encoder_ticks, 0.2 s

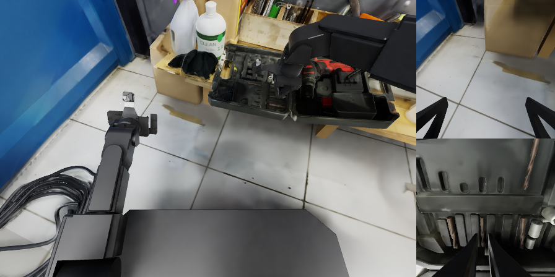R joints -71 28 90 -53 -63 49 65, 646 -206 27, -1 -1 -100, 98 -20 -1, 13. L joints 6 -8 0 86 -1 -1 -34, 607 268 -38, 84 9 -53, 1 -99 -15, 99. Torso joints 320. Base. Camera 220 26 478, 50 0 -87, 0 -100 0
1235,2364,3076,1440,1334,2603,2789,13,2111,1959,2052,3029,2041,2040,1660,99,320,0,0,2048

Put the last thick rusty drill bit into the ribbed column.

1223,2364,3076,1440,1331,2623,2793,13,2111,1959,2052,3029,2041,2040,1660,99,320,0,0,2048
